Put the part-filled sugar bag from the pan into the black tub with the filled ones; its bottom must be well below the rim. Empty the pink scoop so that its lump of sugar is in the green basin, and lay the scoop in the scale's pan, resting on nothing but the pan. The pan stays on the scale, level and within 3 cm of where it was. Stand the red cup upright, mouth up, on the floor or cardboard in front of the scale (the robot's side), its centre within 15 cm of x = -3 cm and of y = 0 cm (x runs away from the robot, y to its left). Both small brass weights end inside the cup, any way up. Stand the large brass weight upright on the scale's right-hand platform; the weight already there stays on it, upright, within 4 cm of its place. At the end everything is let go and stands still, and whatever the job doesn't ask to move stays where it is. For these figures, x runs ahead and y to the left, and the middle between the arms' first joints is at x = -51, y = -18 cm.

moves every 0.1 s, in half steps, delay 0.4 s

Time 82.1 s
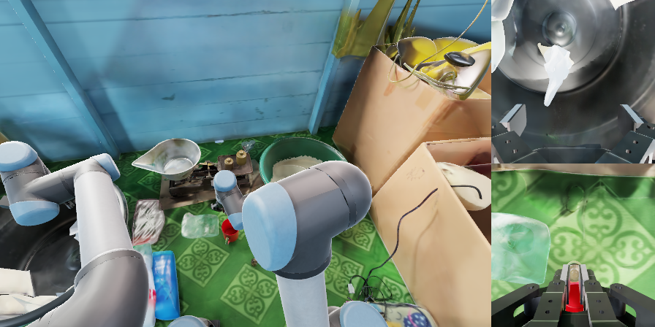C549 R484714373496598518597500525009 L345660349468594513406467501085

R502492492
hold
hold
R498504504
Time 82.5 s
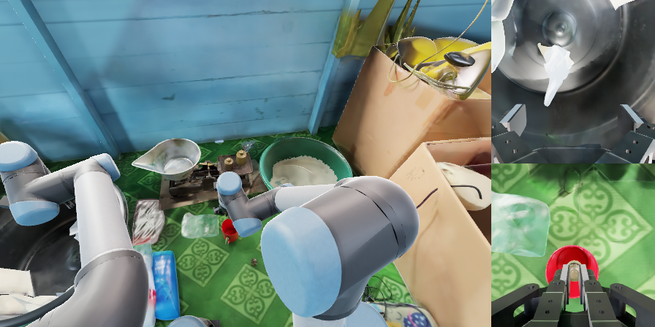C549 R487705365496598518597500525009 L345660349468594513406467501085

R496504505
R499504505
R499504505
R498504504
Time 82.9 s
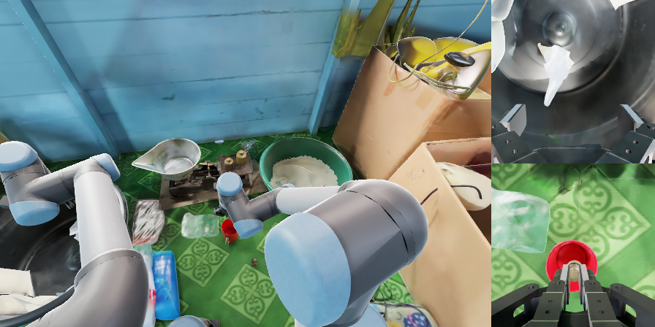C549 R488704363496598518597500525009 L345660349468594513406467501085

R499502503
hold
hold
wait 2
R498510501
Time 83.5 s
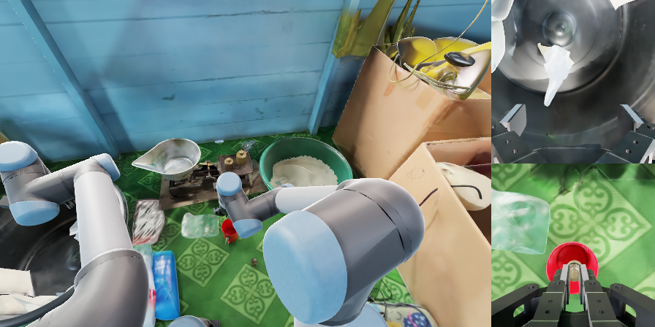C549 R487704364496598518597499525009 L345660349468594513406467501085

R497522502
R495534503
R495542503
R496546500
R497548499
R498550497
R500550496
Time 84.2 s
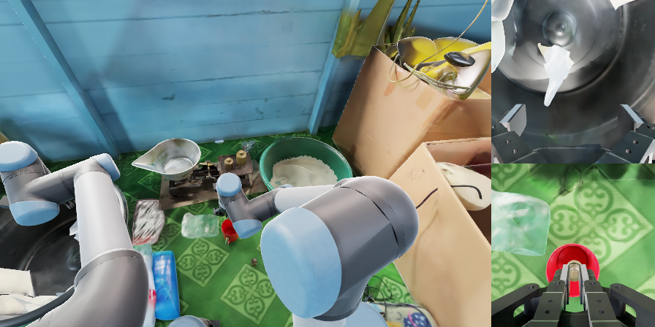C549 R487706365496598518597500525009 L345660349468594513406467501085

R500550496
R499550494
R499552494
R499552494
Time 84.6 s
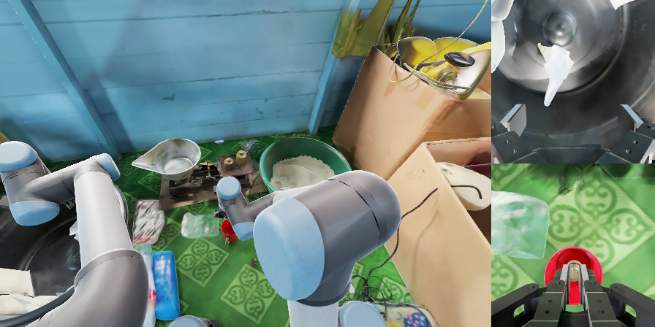C549 R487712365496598519597500525009 L345660349468594513406467501085

R501552495
R501552495
R501552495
R501550495
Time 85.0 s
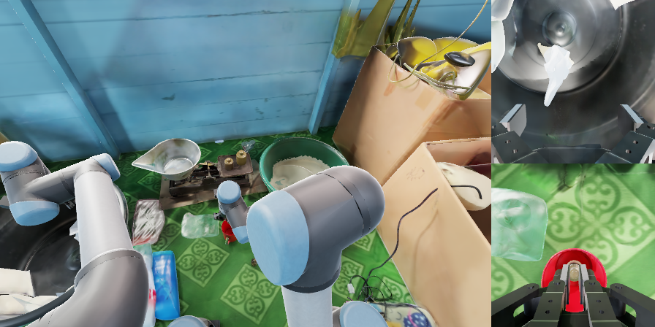C549 R486717365495598519597500525009 L345660349468594513406467501085

R501550495
R501550495
R501546495
R501544495
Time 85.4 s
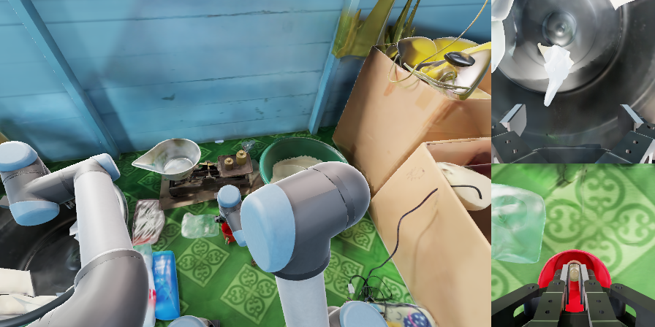C549 R486723365495598519597500525009 L345660349468594513406467501085

R501536495
R501532495
R501522495
R501516495
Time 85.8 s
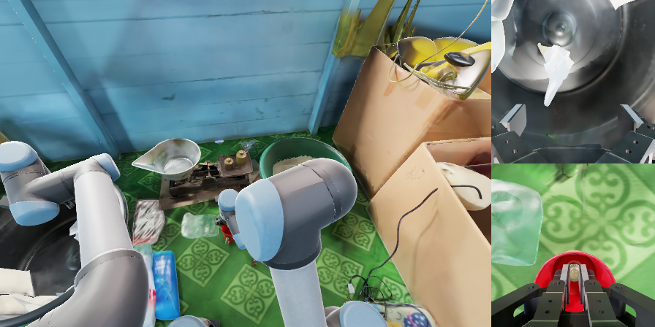C549 R486729365495598519597500525009 L345660349468594513406467501085

R500510496498500501514
R500508496498500501506
R500506496498500501506
R501504497500500500506
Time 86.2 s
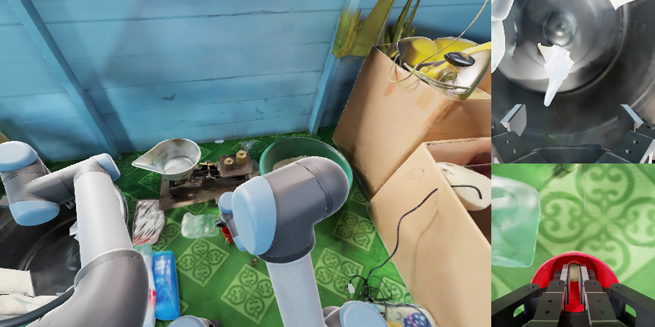C549 R487732365496598519597500525009 L345660349468594513406467501085

R502504496
hold
R501490497
R502478499
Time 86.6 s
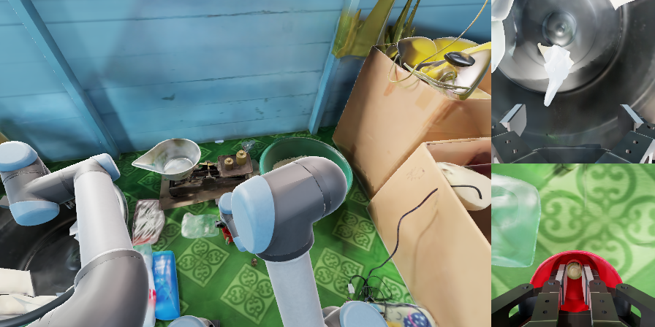C549 R486733365495598518597500525016 L345660349468594513406467501085

R500466500
R500456500
R499452503
R499448503
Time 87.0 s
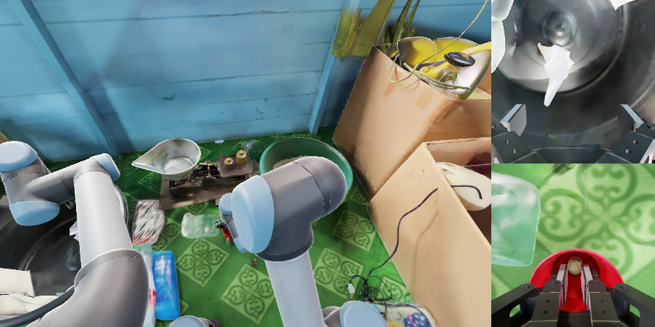C549 R487733364495598518597500525015 L345660349468594513406467501085

R499448503500500500505
R499446503500500500505
R499446503500500500511
R499446503500500500511
